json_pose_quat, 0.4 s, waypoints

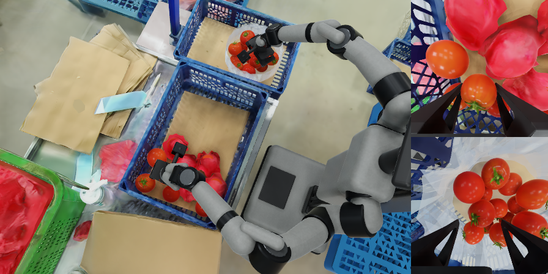R 436 -406 134, -2 2 -100, 82 -57 -2, 84. L 557 238 294, 22 -1 -98, -98 -3 -22, 62. Camera 366 327 1448, 10 -23 -97, -92 -40 0
{"right": {"position": [0.436, -0.406, 0.134], "rotation": [0.011, -0.885, -0.465, 0.004], "gripper": 0.084}, "left": {"position": [0.557, 0.238, 0.294], "rotation": [0.073, -0.712, 0.694, -0.081], "gripper": 0.062}}

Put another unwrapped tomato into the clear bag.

{"right": {"position": [0.439, -0.402, 0.256], "rotation": [0.021, -0.891, -0.453, -0.008], "gripper": 0.085}, "left": {"position": [0.522, 0.226, 0.377], "rotation": [-0.012, -0.641, 0.702, -0.310], "gripper": 0.060}}
